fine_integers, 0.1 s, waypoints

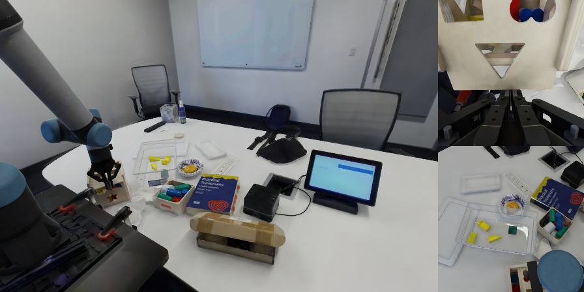R 299 117 136, -17 -26 -95, 84 -54 0, 1. Camera -59 -619 656, 76 46 -47, 50 -86 -3
29942,11728,13645,25977,14198,-4192,114

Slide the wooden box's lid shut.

31164,13711,13657,26038,14214,-4182,40
